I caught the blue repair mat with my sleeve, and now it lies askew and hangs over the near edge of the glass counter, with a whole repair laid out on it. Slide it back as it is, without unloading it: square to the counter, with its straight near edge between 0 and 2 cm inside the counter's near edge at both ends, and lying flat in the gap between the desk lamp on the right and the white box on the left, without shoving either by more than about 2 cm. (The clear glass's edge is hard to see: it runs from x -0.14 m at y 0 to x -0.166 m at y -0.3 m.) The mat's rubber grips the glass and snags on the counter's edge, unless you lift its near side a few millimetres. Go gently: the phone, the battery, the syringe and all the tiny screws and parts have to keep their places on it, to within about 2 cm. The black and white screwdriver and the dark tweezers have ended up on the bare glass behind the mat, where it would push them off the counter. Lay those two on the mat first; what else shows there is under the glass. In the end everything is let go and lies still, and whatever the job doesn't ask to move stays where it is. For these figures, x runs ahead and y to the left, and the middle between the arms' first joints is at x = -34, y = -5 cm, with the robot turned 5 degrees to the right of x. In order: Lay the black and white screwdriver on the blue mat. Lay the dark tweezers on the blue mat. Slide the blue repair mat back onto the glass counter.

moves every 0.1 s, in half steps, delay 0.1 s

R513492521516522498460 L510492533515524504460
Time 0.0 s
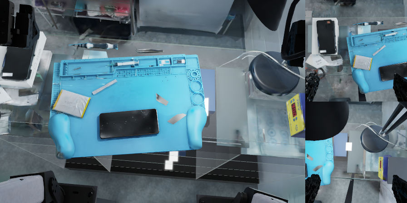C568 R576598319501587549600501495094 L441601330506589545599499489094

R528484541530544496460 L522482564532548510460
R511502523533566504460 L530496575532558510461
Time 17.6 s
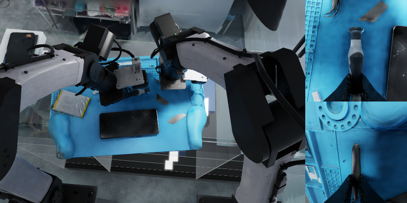C568 R519674342498598520503520402013 L490672329544590508518499402014

R507494459485496494490 L495502495501506506490
R507494459485496494490 L496496501504504503490
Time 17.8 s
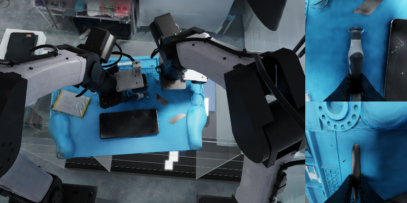C568 R519674342498598520503520402013 L489673328542590504517497401014

R507494459485496494504 L496494503504504503490
R507494459485496494500 L498494502504504503490
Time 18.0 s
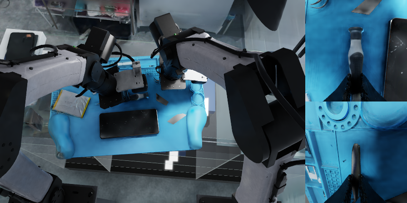C568 R519674342498598520503520402013 L489674328542590504517497401014

R507494459485496496500 L498494502504504503490
R507494461485496496490 L499494504
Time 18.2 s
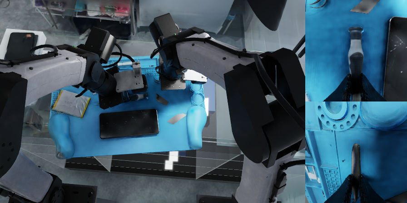C568 R519674342498598520504520402013 L489674327542591504516497401014

R507494461487496496490 L499494504
R507494463487496496504 L499494506
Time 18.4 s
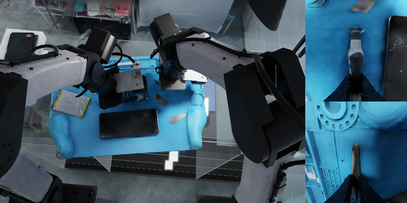C568 R519674342498598519504519402013 L489674327541591504515497401014

R507494465487498496500 L499494504
R508494469490498497500 L499494504
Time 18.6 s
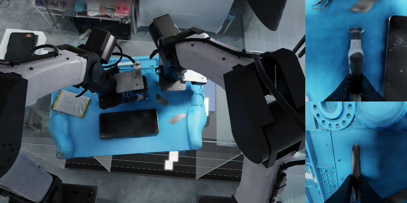C568 R519674341498598518505518402013 L489674327541591504514498401014

R509494473490500497490 L501494504
R509494473490500497490 L501494504
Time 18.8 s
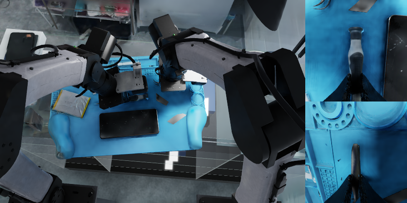C568 R519675340499598518505518402013 L489674327541591504514498401014

R507494477492500497504 L499494504
R506494483 L501494504
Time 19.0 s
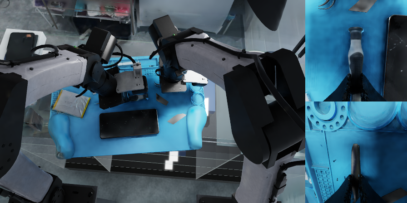C568 R520675338500599515506515401013 L489674327541591504514498401014

R501494496 L501494504
R499494504504500501490 L503496504
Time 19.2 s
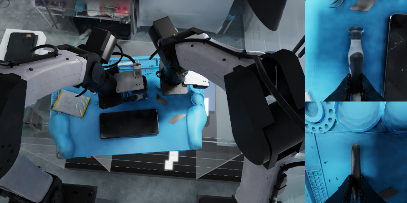C568 R520675336500599512505512401013 L489674327540591505514499401014

R495492511506500501490 L502496502
R496494513506500501504 L502498502
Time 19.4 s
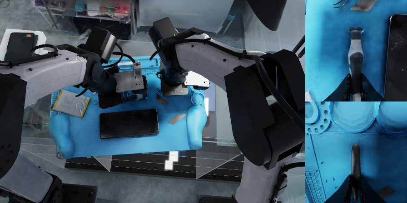C568 R521675335501599511505511401013 L489673328540591505514499401014

R496494517506500501500
R494494517508500503500
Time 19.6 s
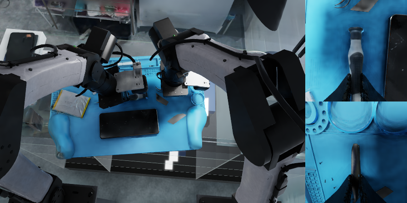C568 R521675335501599511505510401013 L489673328540591505514499401014

R494494517506500501490
R494494515506500501490
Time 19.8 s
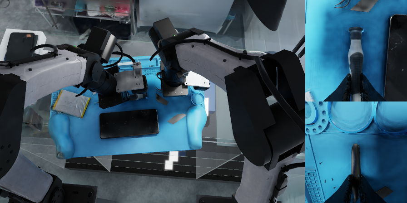C568 R521675335501599511505510401013 L489673328540591505514499401014

R494494515506500501504
R496494515506500501500
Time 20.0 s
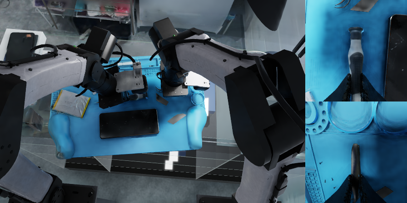C568 R521675335501599511505510401013 L489673328540591505514499401014

R496494515506500501500
R496494515506500501514 L504498499500500498520
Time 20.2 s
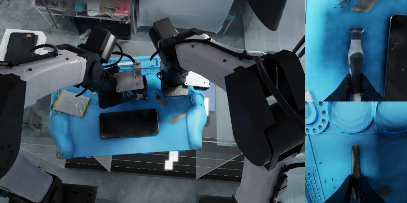C568 R521675335501599511505510401013 L489673328540591505514499401014

R496494515506500501512 L504498499500500498520
R498480512508494503507 L500484498502492498516
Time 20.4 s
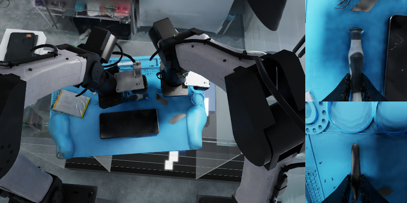C568 R521675335501599511506510401020 L489673328540591505514499401024

R499464510510490503500 L496470497504486497500
R503442504514466502500 L485446494501460496500
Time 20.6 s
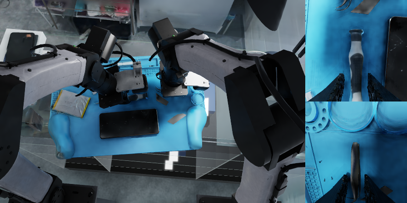C568 R520674335500599511507511401024 L489672328541591507515500401032

R505428495516446500500 L474438487496436497500
R515442474515426494500 L447464463488418498500
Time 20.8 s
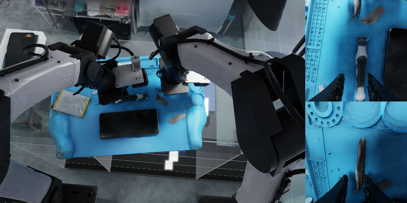C568 R520669336498599516515516402024 L490664330544589514523504403032

R524468452511416489500 L424498441482408500500
R532498433504412483500 L405532422474404503500
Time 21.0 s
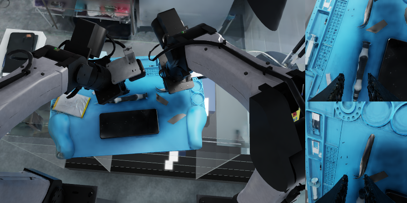C568 R521663335495598521532521408024 L488658328545587523539504408032

R532508433504412483500 L397544421474402503500
R530510434504412485535 L393546421474400505537
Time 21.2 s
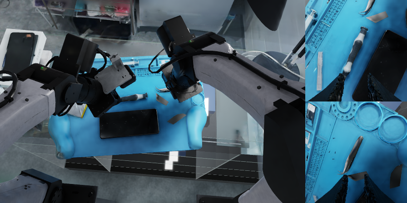C568 R524663329496598520552519416024 L482658321541587527558499418032

R528506436507414489535 L392546415474400505537
R526506438507412491518 L394546413473402508519
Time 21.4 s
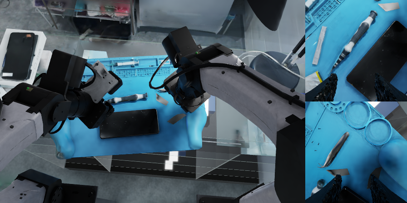C568 R527663322497598518569515429049 L475660316535588532574495433059

R524506438507412491500 L393548409473404508500
R522506441505414491500 L395548409473406508500
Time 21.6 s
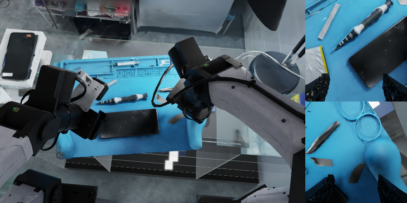C568 R530664316496598517583513445058 L468660310529588536587492451068

R522508441505414491500 L397548407473408508500
R524508436503414492500 L405546410473412508500
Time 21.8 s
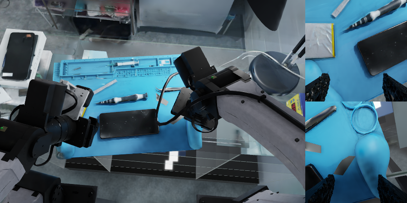C568 R532664311495598517593511464058 L462661304523589539595488471068

R527512432503414492500 L410546413473418508500
R521510447502444498500 L428536443485438506500
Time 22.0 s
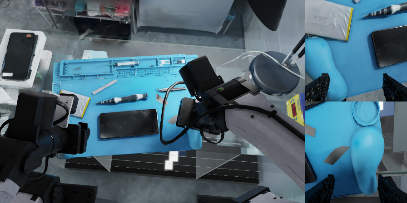C568 R534664306494598518598508485058 L457662299517589541599486490068

R517508457500474502500 L444524473495458507500
R507508475499492504500 L464522489497476508500
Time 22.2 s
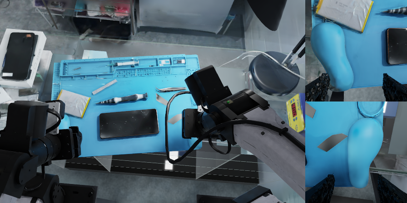C568 R536663302493598520600507500058 L452662296512590543599485505068

R504510485 L475522493495486509500
R501510490 L479524491493490509500
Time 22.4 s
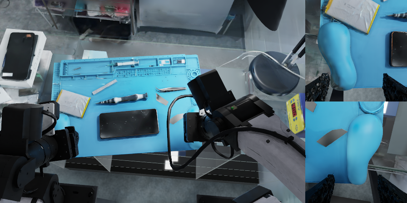C568 R536663301492598520600507502058 L451662296510589545598484509068

R501510492494500503500 L481526490493492509500
R501510492494502503500 L481526490493492509500
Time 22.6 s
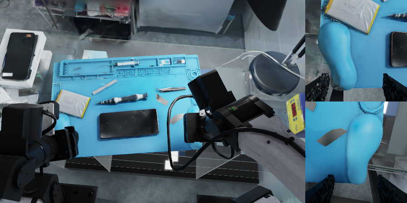C568 R536663301492598520600507503058 L451662296510589545598484509068

R501510492494502503500 L481526490493492509500
R501510492494502503500 L483518494495492509500
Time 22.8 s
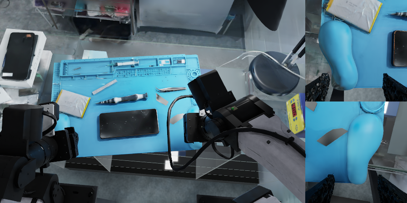C568 R536663301492598520600507503058 L450663295509590543598485510068

R501508494 L488508500497494506500
R500504498 L494504501
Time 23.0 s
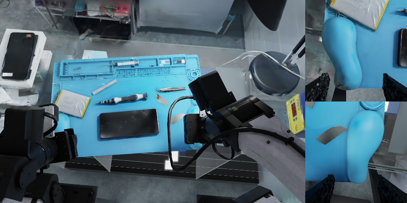C568 R536664300492598519600508502058 L449664295506590543598487512068

L498504500
hold
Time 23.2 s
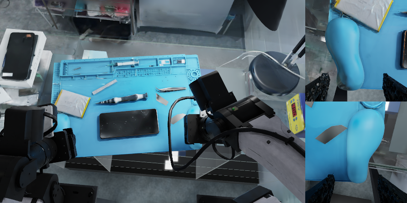C568 R536664300491598518600509502058 L448664295505590543598489514068

hold
hold
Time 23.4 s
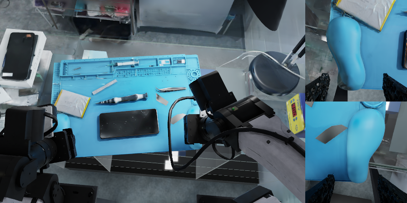C568 R536664300491598518600509502058 L448665295504591542598489515068

hold
L503498504
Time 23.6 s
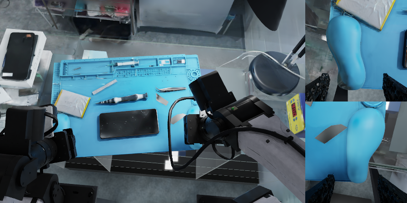C568 R536665300491598518600509502058 L448665294504591541598489515068

L503498504
L501498504
